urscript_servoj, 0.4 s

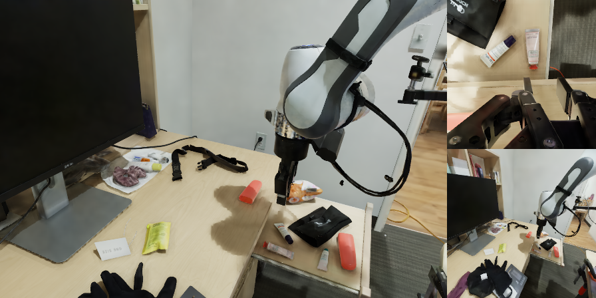R joints -39 22 14 -134 -12 157 -24, 469 -204 106, -1 0 -100, -18 98 0, 31. Camera 262 384 536, 49 -74 -46, -82 -57 5
servoj([-0.6806, 0.3904, 0.2464, -2.3419, -0.2127, 2.7317, -0.4160])
rq_move(164)

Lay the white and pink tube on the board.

halt
